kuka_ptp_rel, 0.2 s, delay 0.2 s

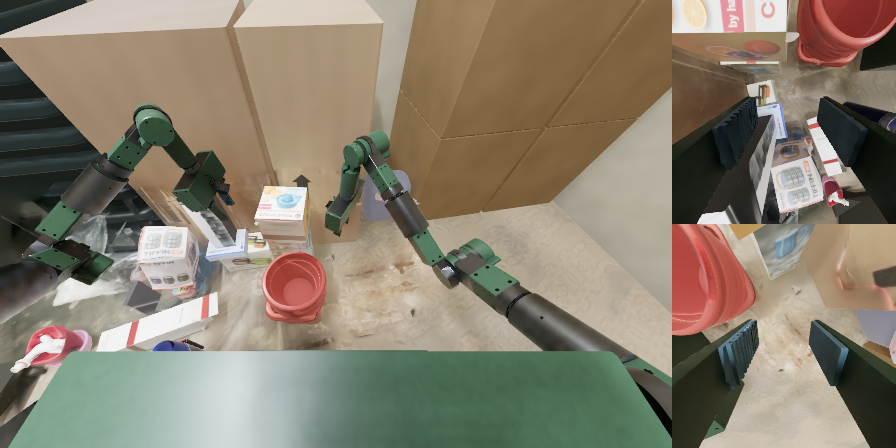R joints 151 -105 -119 -63 23 114 -24, 586 -12 392, 8 8 -99, 89 -46 3, 47. L joints -138 -62 132 -104 -61 111 38, 595 334 465, 0 -15 -99, -100 2 -1, 54. Torso joints 235. Base. Camera 139 1 972, 62 1 -79, 0 -100 -1

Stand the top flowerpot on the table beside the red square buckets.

R: GRIP(46.0)
L: GRIP(53.5)
SET_base({forward -4.3, left 9.1, turn_left -0.01})
